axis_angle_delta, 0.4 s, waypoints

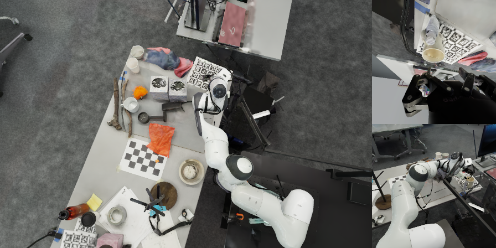R 480 -716 147, 11 -63 -76, 96 26 -7, 87. Camera 503 -60 1437, 6 -23 -97, -97 -23 0

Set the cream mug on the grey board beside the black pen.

position: 0.2 -0.1 -0.2; rotation: 0.14 -0.98 0.16 0.3; gripper: 8.7
